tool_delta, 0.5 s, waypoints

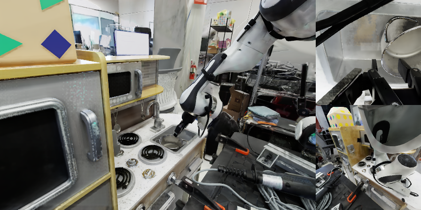R 131 455 750, -34 92 21, -56 -2 -83, 37. Camera 473, 2 36 93, 100 -4 0

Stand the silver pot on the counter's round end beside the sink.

R507494531502499500499
